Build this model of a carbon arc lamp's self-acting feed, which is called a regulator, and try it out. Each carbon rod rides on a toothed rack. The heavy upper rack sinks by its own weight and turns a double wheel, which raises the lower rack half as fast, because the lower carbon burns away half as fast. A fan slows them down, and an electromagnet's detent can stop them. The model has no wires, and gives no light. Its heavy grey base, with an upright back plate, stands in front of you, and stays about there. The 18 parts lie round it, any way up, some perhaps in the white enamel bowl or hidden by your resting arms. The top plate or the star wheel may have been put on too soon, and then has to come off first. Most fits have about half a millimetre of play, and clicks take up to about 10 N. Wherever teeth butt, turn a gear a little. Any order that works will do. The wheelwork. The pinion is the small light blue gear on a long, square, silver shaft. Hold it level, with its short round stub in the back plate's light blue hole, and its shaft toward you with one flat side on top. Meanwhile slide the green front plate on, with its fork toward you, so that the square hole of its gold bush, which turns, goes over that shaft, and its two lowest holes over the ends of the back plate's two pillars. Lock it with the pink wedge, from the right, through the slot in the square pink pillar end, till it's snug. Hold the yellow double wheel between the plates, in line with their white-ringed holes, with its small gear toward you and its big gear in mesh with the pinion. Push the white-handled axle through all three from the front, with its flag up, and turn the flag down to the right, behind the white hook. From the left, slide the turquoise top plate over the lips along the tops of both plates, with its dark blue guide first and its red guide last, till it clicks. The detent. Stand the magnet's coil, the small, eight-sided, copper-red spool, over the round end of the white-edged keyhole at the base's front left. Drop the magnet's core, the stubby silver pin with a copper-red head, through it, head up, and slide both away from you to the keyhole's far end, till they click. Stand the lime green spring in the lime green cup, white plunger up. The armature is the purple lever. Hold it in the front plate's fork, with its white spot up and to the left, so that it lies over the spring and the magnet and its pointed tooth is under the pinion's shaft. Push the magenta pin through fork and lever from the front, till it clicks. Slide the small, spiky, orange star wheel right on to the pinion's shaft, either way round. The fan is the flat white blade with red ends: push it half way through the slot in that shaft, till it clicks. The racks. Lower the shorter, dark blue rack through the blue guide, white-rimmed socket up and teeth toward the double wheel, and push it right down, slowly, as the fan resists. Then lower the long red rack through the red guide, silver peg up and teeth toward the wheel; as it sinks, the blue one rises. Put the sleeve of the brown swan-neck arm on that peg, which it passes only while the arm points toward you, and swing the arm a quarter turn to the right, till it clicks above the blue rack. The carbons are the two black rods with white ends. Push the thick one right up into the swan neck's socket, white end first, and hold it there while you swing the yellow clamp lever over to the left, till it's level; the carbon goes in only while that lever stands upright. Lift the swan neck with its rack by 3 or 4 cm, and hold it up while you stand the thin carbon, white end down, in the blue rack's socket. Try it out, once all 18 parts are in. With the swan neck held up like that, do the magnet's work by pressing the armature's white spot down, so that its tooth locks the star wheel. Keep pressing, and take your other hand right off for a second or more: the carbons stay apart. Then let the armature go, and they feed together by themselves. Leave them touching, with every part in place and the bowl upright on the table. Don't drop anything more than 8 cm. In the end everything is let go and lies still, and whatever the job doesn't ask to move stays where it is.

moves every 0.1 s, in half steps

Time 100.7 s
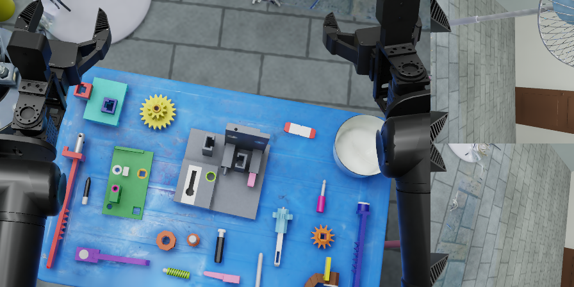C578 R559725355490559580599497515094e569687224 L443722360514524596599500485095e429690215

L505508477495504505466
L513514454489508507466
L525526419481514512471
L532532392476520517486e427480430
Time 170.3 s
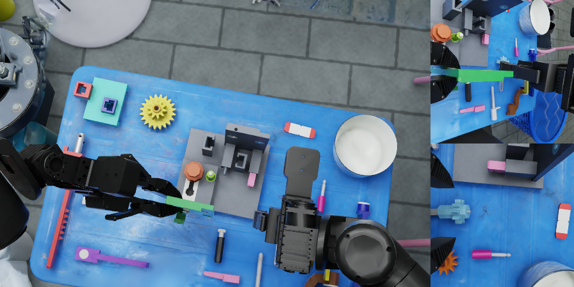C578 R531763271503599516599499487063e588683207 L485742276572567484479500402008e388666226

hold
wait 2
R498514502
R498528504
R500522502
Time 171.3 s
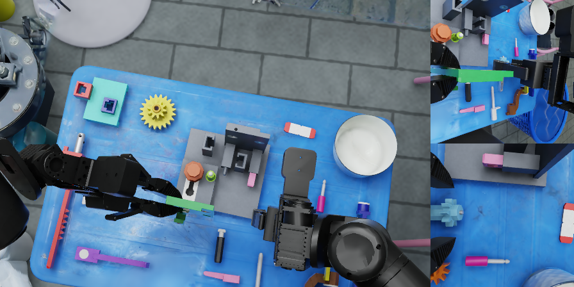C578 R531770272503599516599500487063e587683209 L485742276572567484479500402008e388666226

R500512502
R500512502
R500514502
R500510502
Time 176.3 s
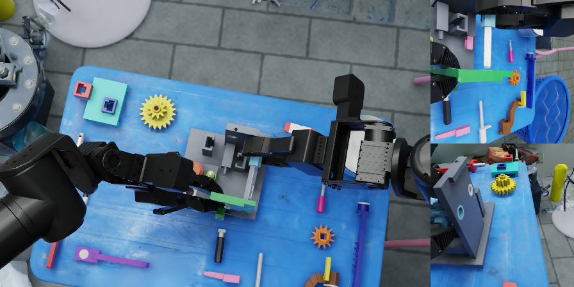C578 R515751299429568515566573484035e593677226 L502753279573567483478500402008e404677231

L504498516
L502498516
L504498516
L504500520
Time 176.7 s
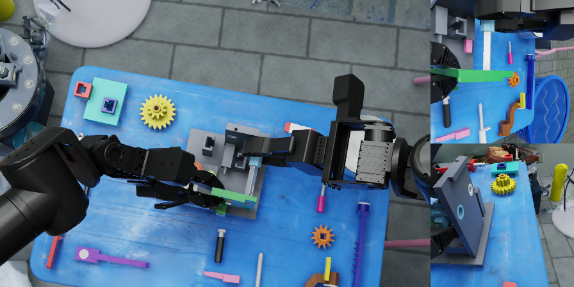C578 R515751299429568515567573484035e593677226 L503753282573566483477500403008e405677233

L505500524
L502500518
L502500516
L502500516
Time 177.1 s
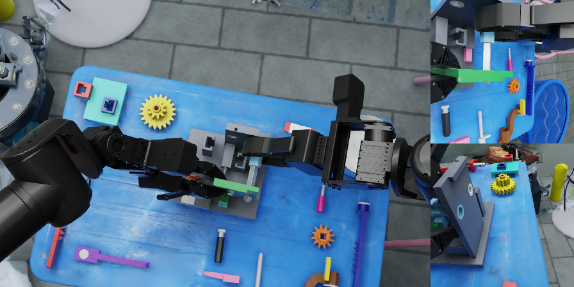C578 R515751299429568515567573484035e593677226 L503753285573566483478500403008e407677235

L502500516
L502500514
L502500516
L502500516
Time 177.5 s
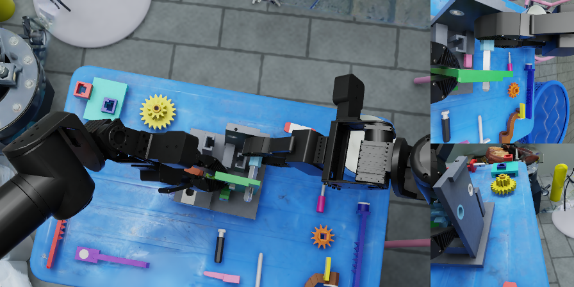C578 R515751299429568515567573484035e593677226 L504753288573566483478500403008e409678237

L502500516
L502500516
L502500518
L504500520
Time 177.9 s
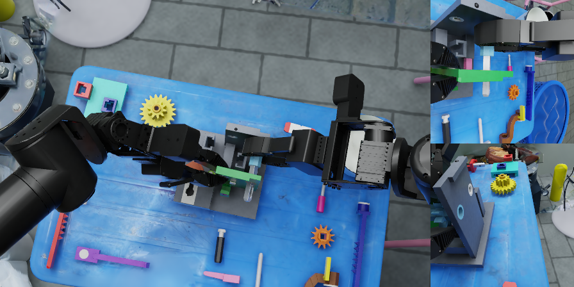C578 R515751299429568515567573484035e593677226 L504753290573566482477499403008e410678238

L500500500500500500493
L500500500
hold
hold
